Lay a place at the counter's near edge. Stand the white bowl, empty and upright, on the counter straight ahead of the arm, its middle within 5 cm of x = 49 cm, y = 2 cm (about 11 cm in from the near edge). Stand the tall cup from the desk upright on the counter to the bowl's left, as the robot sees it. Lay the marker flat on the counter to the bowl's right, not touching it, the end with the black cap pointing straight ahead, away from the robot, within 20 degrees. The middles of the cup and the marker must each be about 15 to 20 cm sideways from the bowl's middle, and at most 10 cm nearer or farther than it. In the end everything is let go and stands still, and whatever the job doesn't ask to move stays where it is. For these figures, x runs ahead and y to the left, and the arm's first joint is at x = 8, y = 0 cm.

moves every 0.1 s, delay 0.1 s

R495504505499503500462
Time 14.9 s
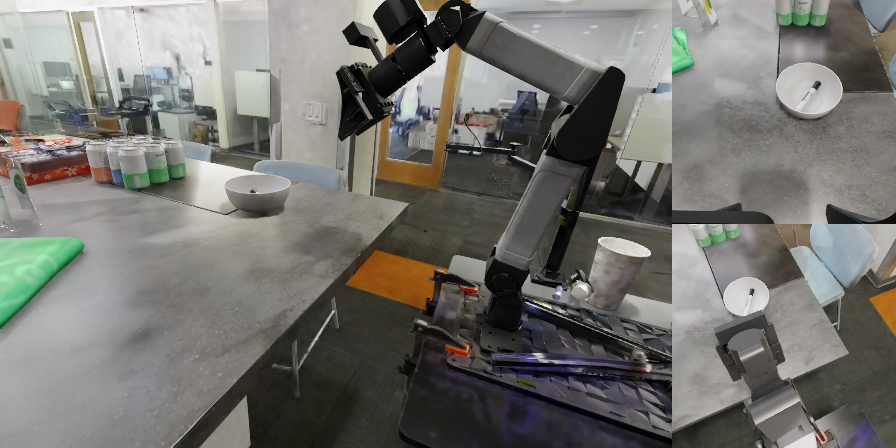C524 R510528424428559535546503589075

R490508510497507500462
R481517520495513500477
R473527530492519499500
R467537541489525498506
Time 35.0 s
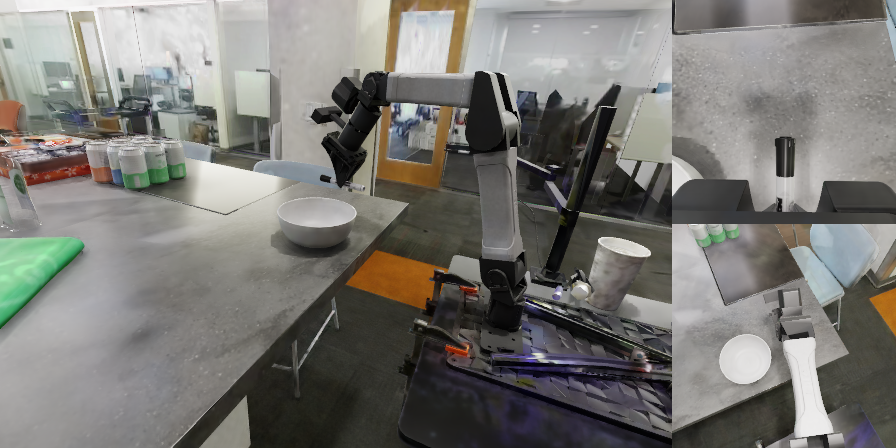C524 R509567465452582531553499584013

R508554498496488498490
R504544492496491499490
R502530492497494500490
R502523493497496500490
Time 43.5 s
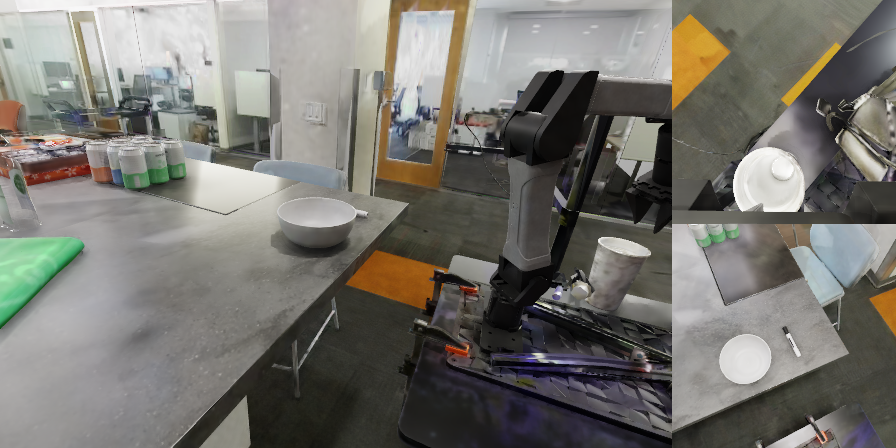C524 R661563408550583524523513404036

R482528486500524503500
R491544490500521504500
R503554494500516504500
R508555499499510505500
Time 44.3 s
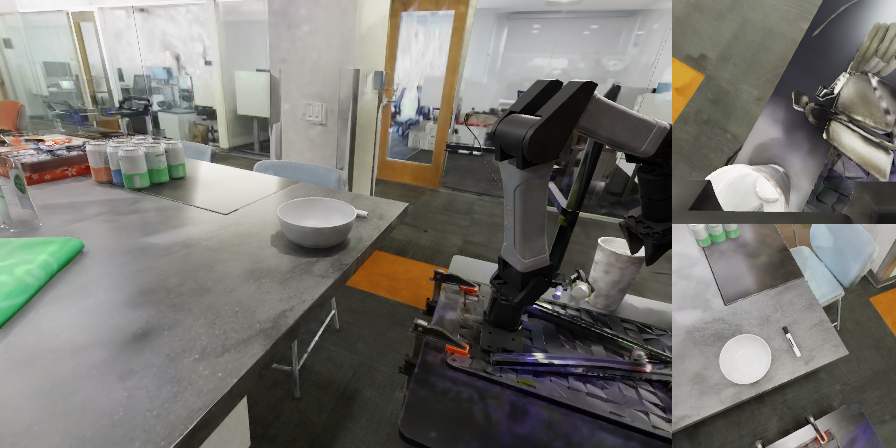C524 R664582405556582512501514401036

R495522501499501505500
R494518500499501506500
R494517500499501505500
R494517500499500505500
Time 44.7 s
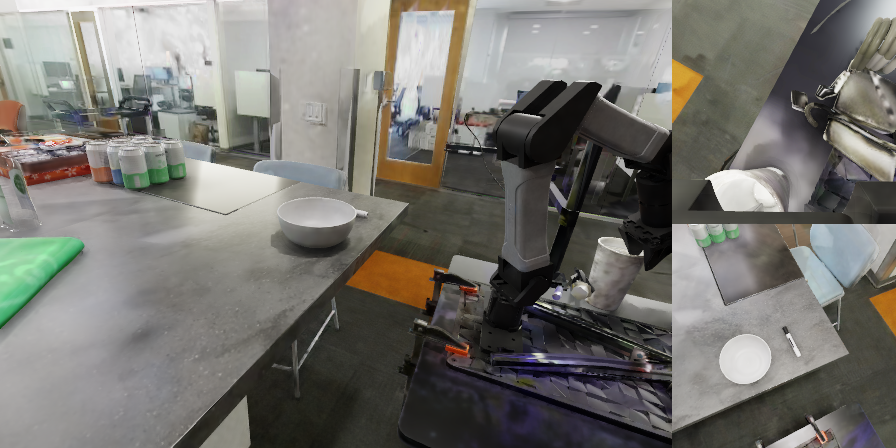C524 R664583405556582512501514401036

R494517501499500505500
R495514500499500505500
R497508500
R499503501
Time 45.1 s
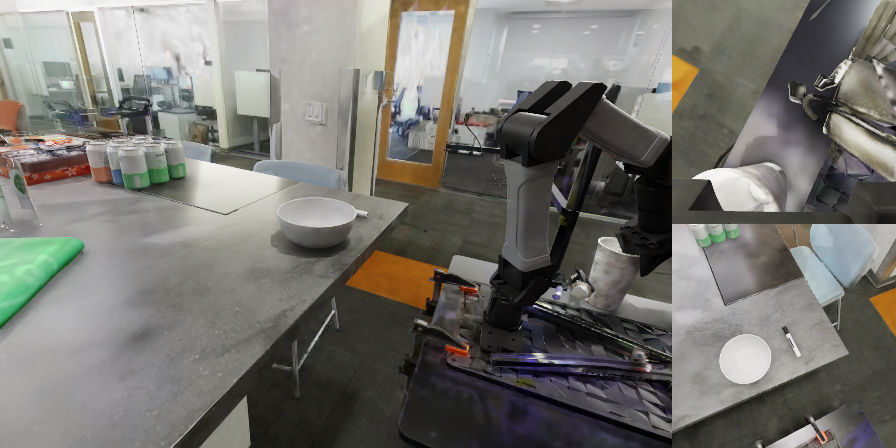C524 R663587405552585511499513401036

hold
hold
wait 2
R500500501500500500465
R500500500500500500465
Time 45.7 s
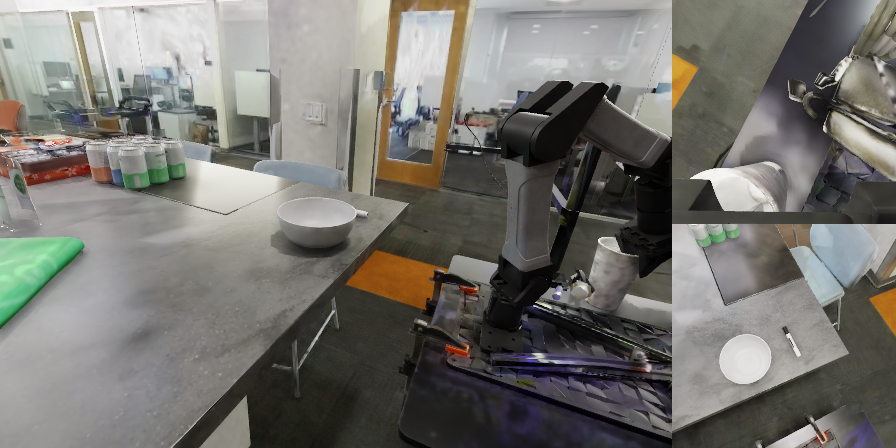C524 R663587405552585511499513401021

R500500500500500500480
R500500500500500500493
R500500500500500500493
R500500500500500500493
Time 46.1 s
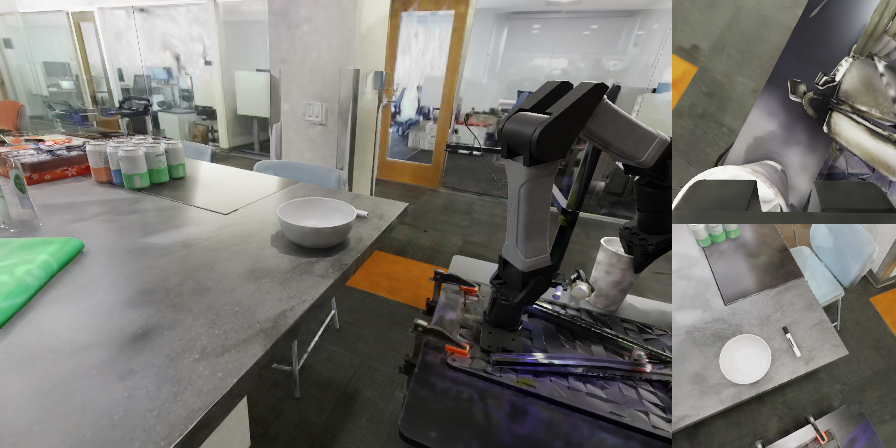C524 R663587405552585511499513401007

R500493500
R500485500
R501474500
R504462501
R512457503502500494494
R517455505503499490494
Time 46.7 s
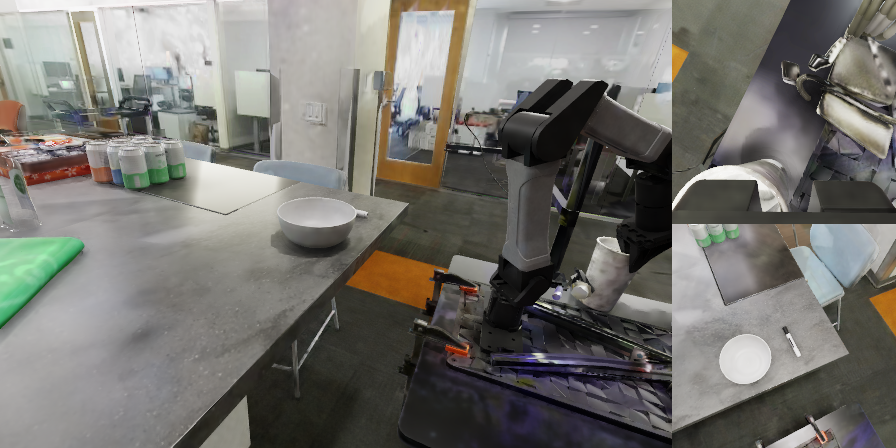C524 R659584403545589508498510401007

R516464505503499491494
R512473504503499493494
R510478504502499493494
R511479504503499493494
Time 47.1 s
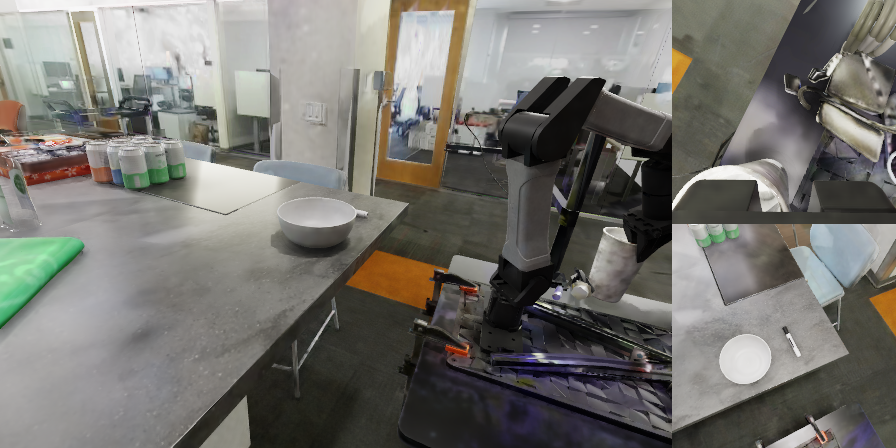C524 R661580404547588508498510401007

R511479504503499493494
R511479504503499493494
R509481504502499494494
R505487503502499496494
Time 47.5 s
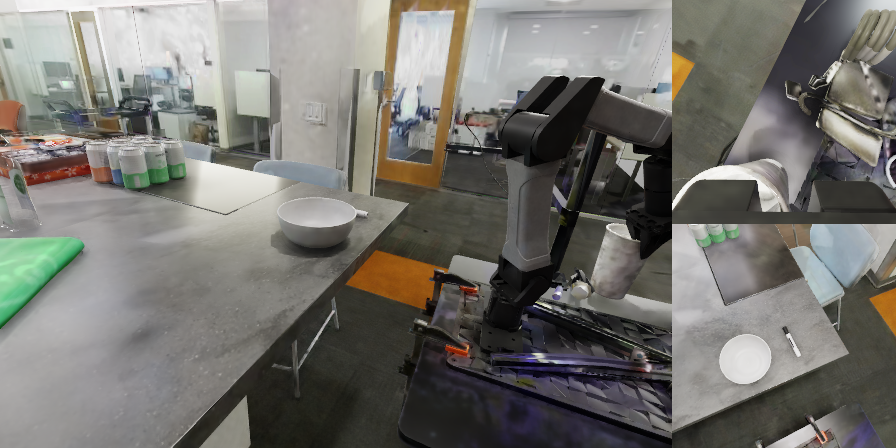C524 R663577404550586509498511401007

R502492502502499498494
R499496502
R499496501
R500497500
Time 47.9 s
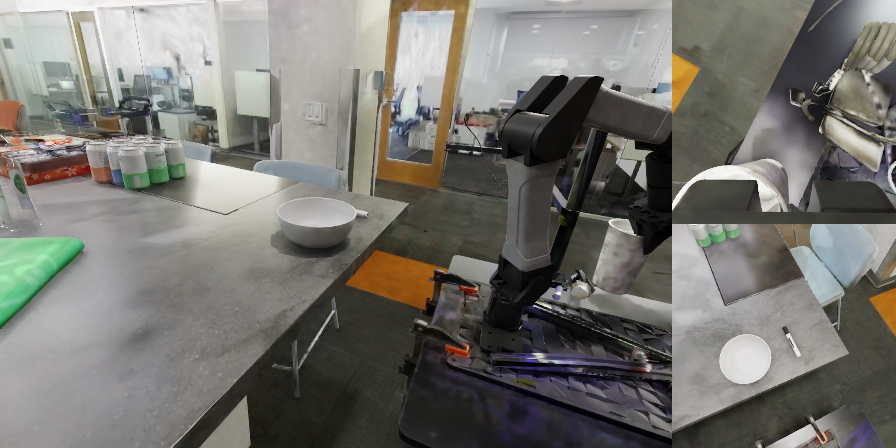C524 R663576405551586510499512401007

R500497500
R500497500
R500498500
hold
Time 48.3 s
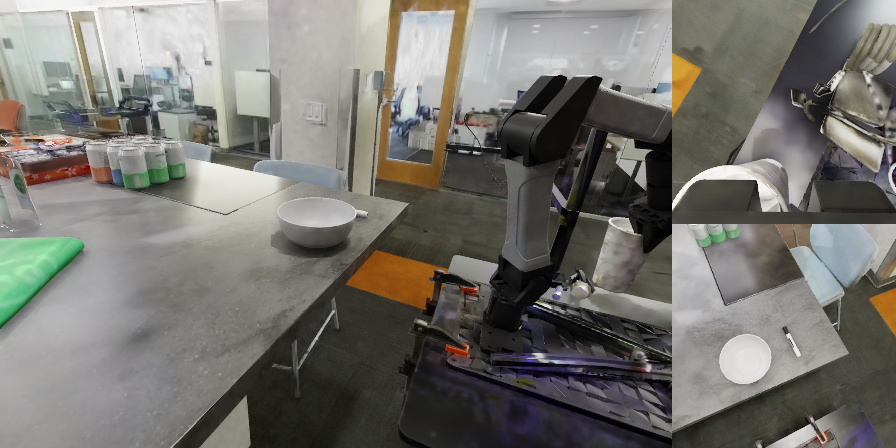C524 R663575405552585511500513401007

hold
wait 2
R491498497
R482496495
R463492491
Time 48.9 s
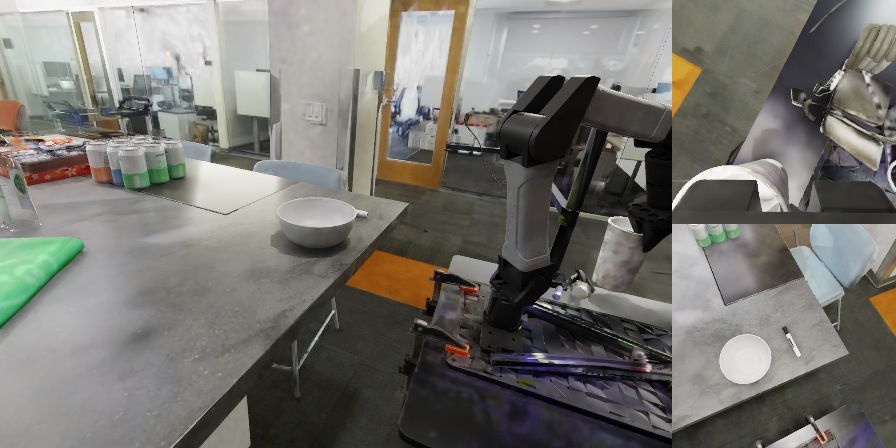C524 R661573405552585511500513401007

R450492488
R434495486499499502494
R429497486499497503494
R435497499499488503494
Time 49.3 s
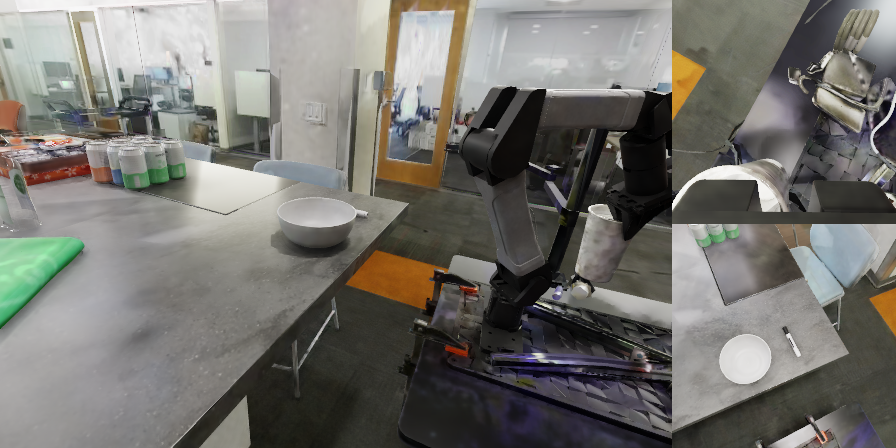C524 R640565400554583511501513401007

R444497514499479503494
R457499530499469504494
R464498538499464504494
R470494540500463502494
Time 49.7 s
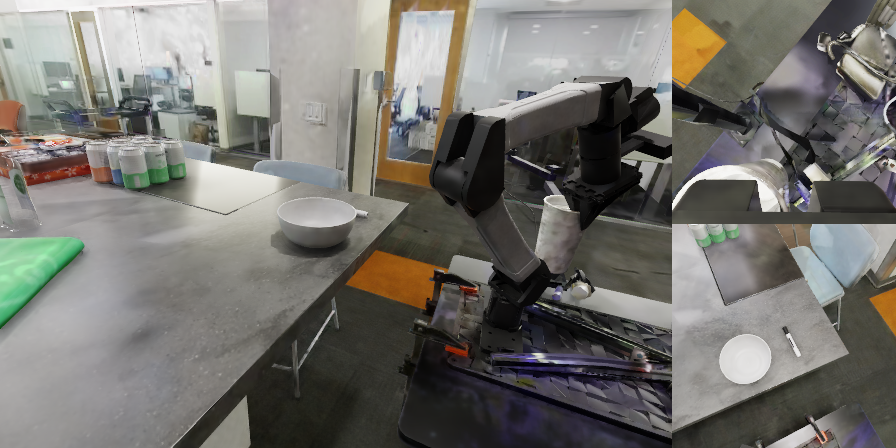C524 R623563407547584526531512406007

R470493539500463501494
R466494534499463502494
R462495531498462502494
R459495527497462502494
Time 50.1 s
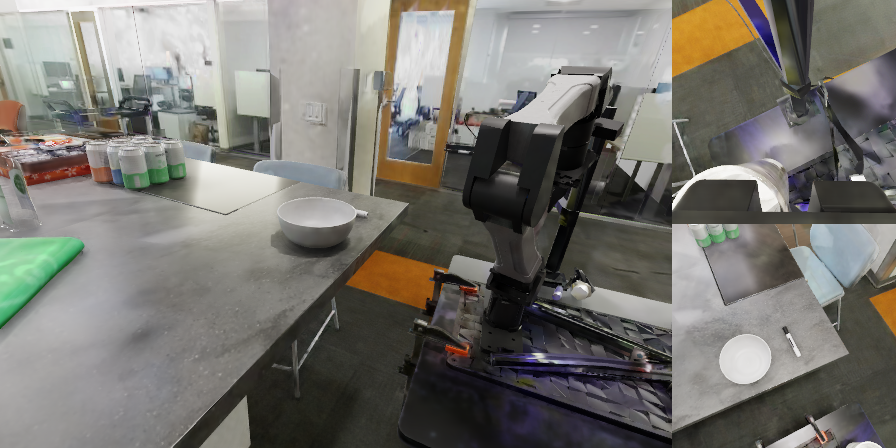C524 R610559419532583546569513429007

R458494525497462502494
R456495521497463502494
R454496518497463501494
R451496513497463501494
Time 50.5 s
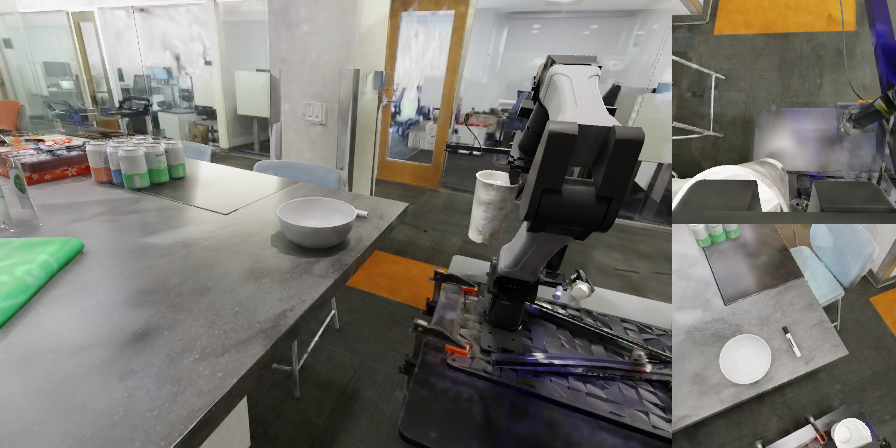C524 R595555426509582556594513467007

R449496509496463501494
R448497504496463500494
R447497500496463500494
R446497494496464499494
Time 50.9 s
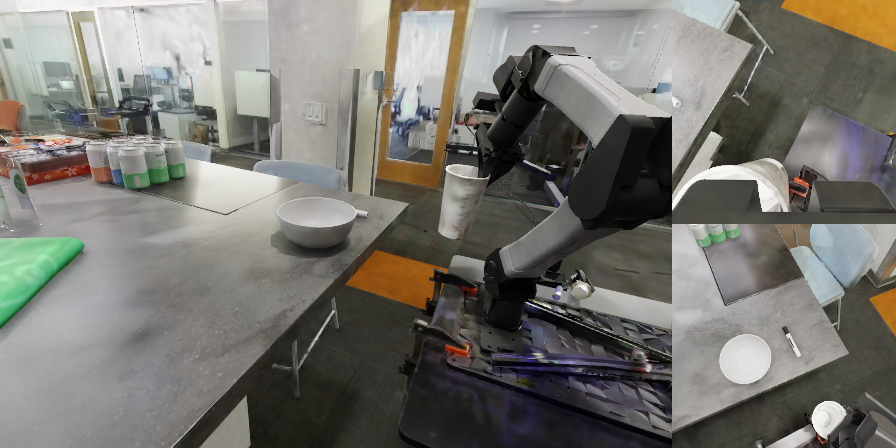C524 R577552428483583553599513511007

R446496491497464499494
R446497485497465499494
R447498480497465498494
R446498475497465498494
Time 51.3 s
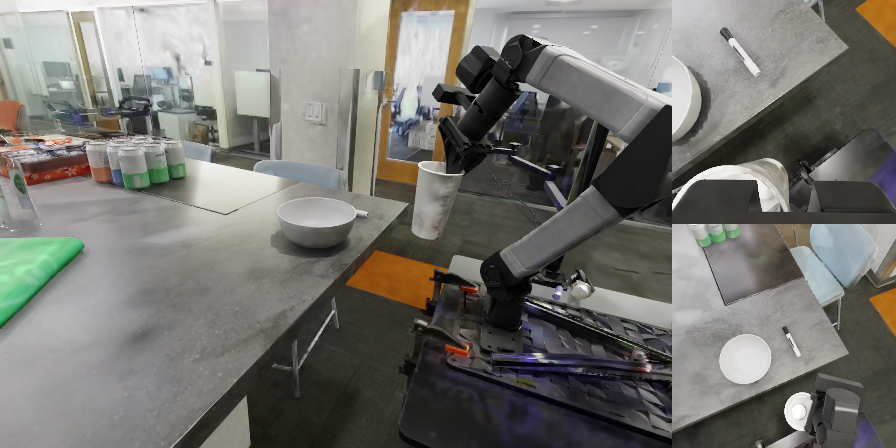C524 R559549422462583541584513552007

R445498472497466497494
R443499469498467497494
R441499467498468497494
R437500466499471497494
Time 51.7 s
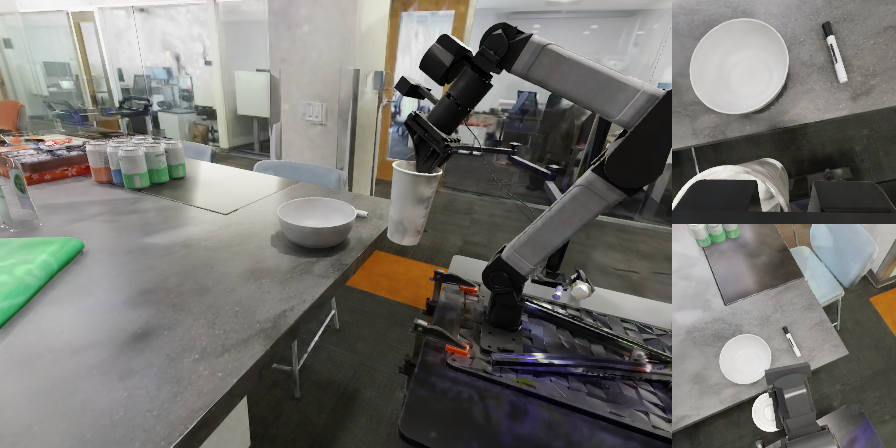C524 R540546410449584521556513582007

R433501466499474497494
R427504469499479497494
R424507474499484497494
R420509483499490497494
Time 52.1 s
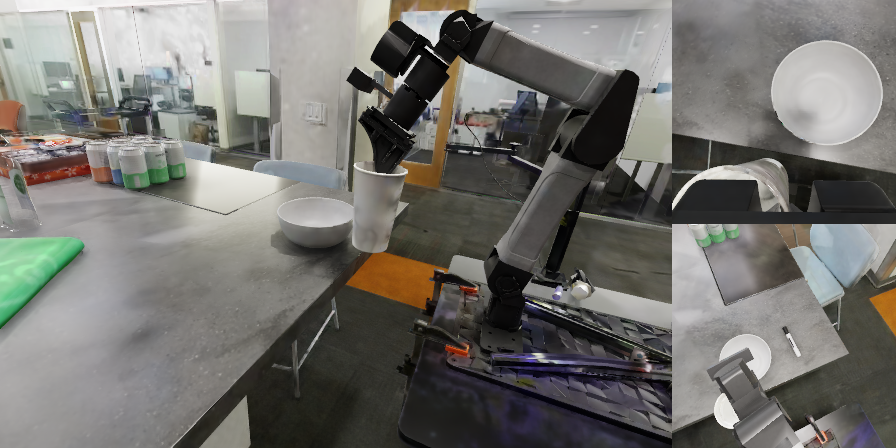C524 R517544399445584505529513595007

R419511490500495497494
R419512494500497498494
R421513494
R436521494500500497494
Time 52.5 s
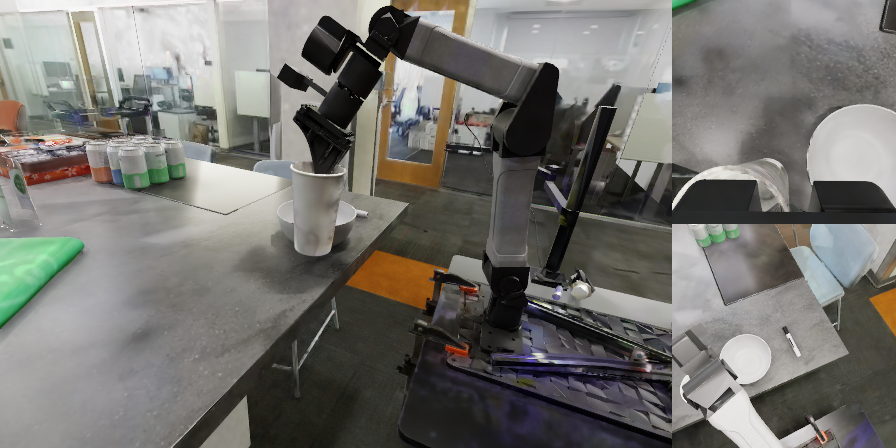C524 R490544397445583501521513597007

R449530494500500497494
R470535496500501496494
R481534498500501497494
R492532499500502496494
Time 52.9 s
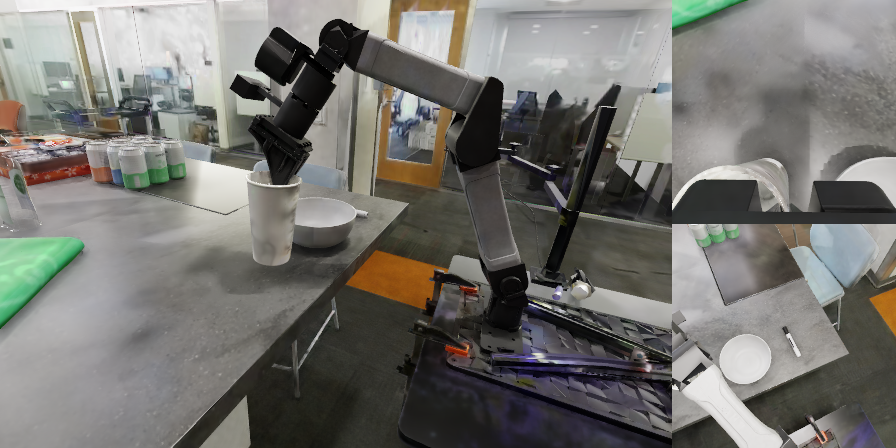C524 R476549396443582500519513597007

R499534498499502493494
R503525498499502494494
R501516498500502496494
R502513498500502497494
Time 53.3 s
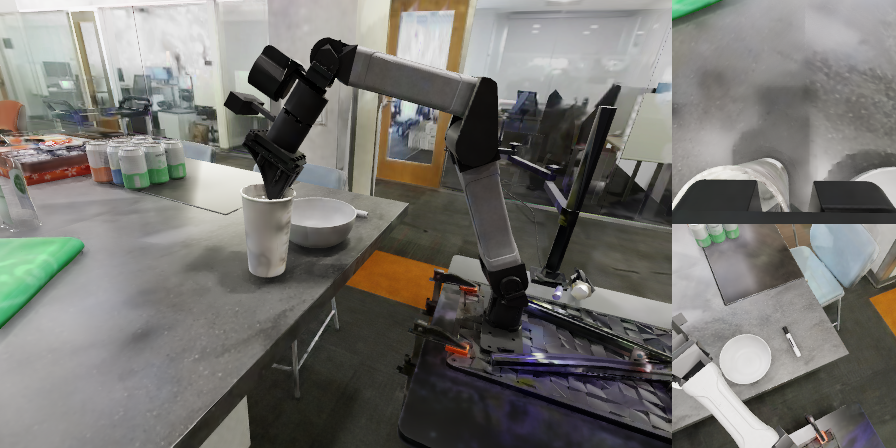C524 R476555396445584500519513597007

R502512498500502497494
R502512498500502497494
R503510498500502497494
R503508498500502497494
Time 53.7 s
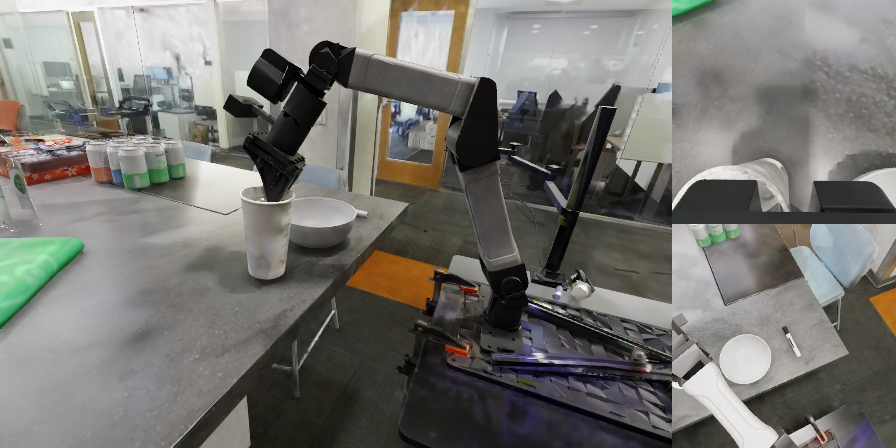C524 R476557395446584500520513597007

R501504499
R501502500
R501502500
R501502500
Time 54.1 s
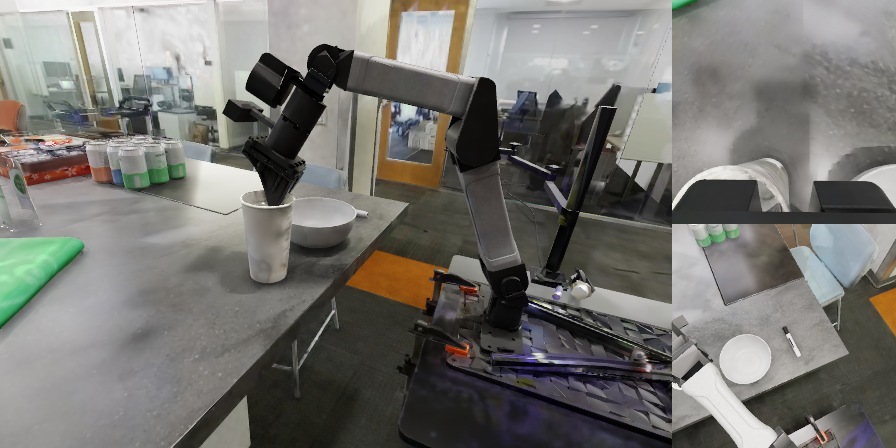C524 R476557395447585501522512597007

hold
hold
R500501500500500500530
R500501500500500500530
R501501500500499500525
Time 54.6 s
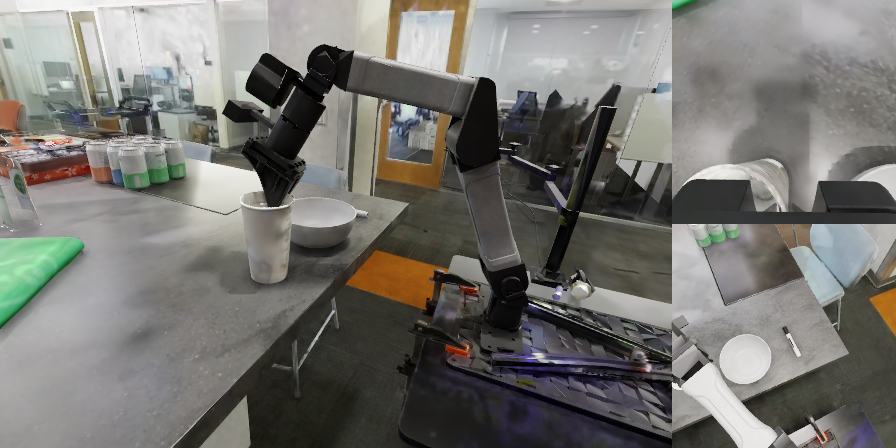C524 R476557395446584501522513597033

R502503500
R501504500
R500504500
R500504500
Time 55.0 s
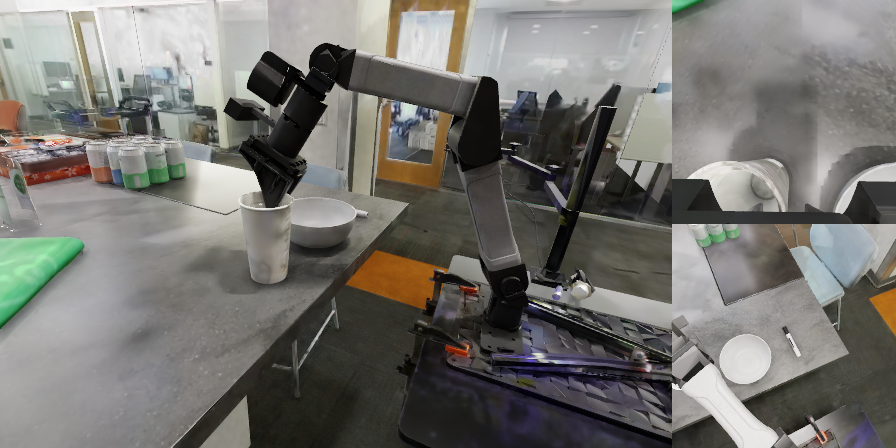C524 R476557395447585501522513597037

R500504500
R501495500
R503486501501500502500
R506469501501500505500
R507455502502500508500
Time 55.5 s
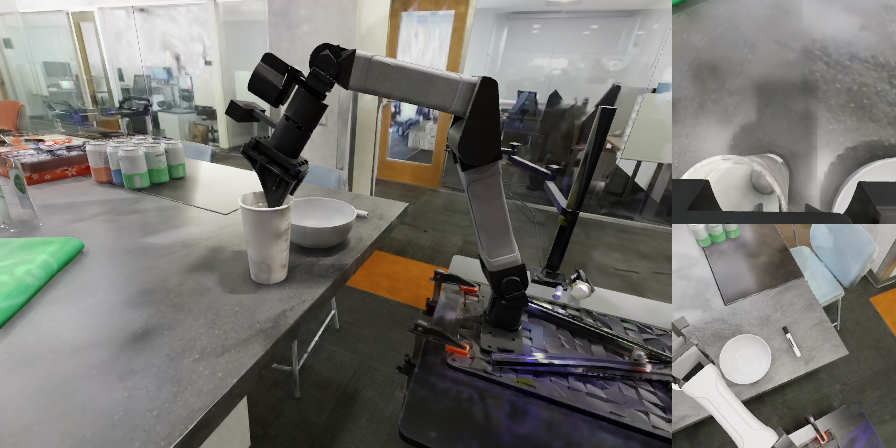C524 R478556395449586500522513597037

R516440502506501514500
R524435503509501518500
R531441503512501518500
R531453505513502516500
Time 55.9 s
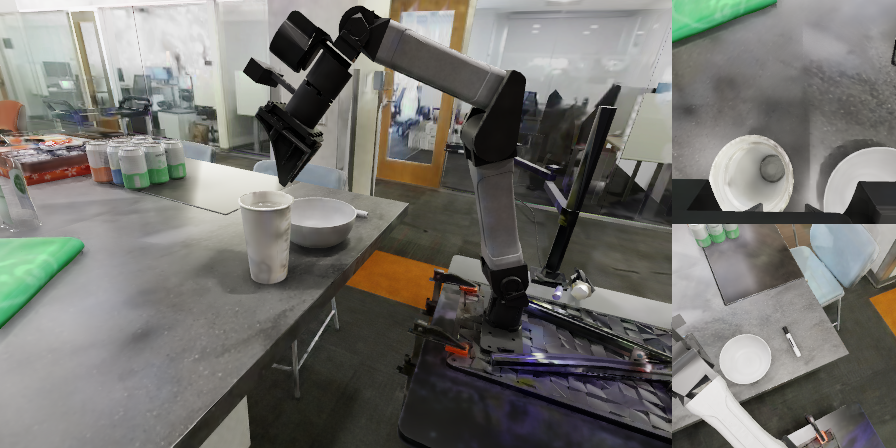C524 R485537393435575504519512597037

R523473507511503510500
R516488508509503504500
R507499508507503500500
R501503506505502499500
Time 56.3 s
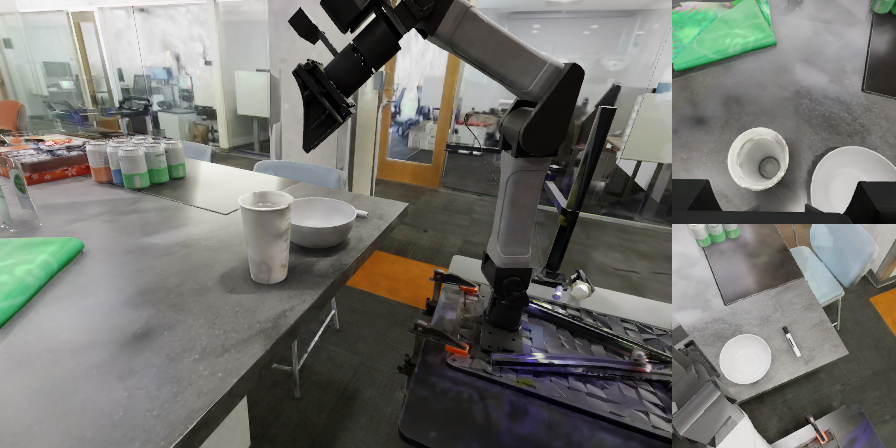C524 R493528393427568511519506598037

R499503506504501499500
R499501505503501500500
R500501504
R500501504
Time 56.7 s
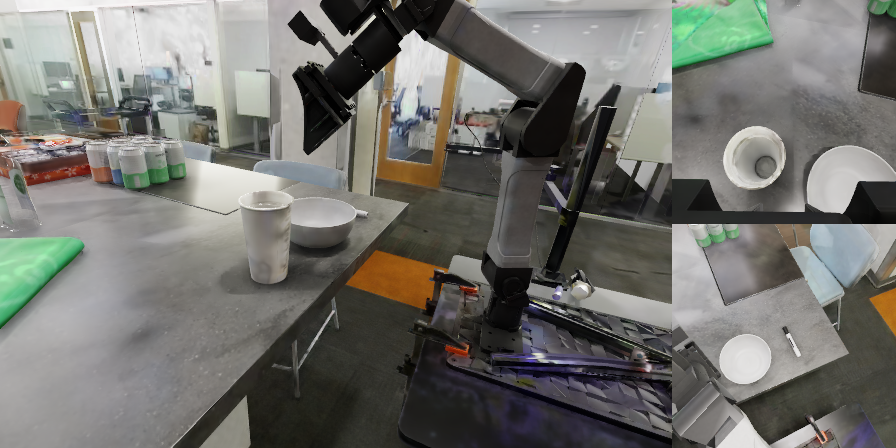C524 R492529394427568512520504598037

R501499503
R500498502
hold
hold
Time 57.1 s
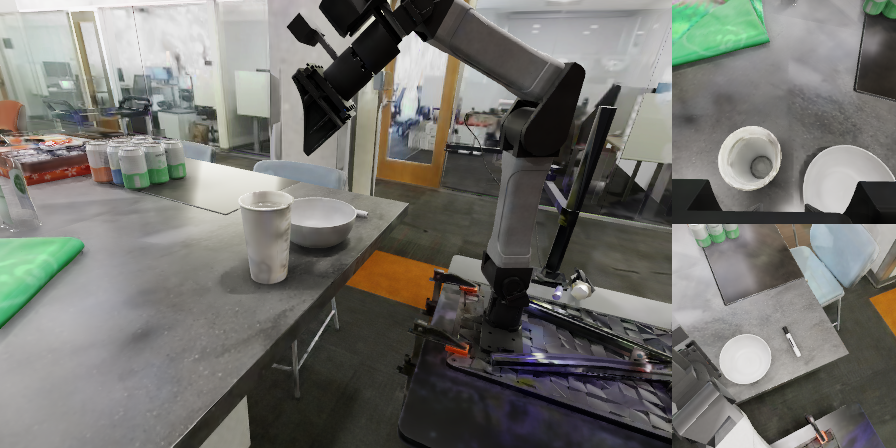C524 R492530395428568514521502598037

hold
hold
hold
hold
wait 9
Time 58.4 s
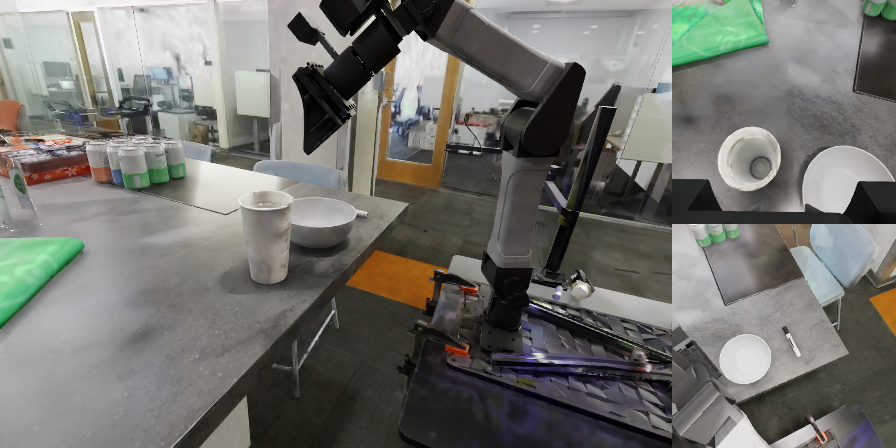C524 R492529395428568514521502598037

done
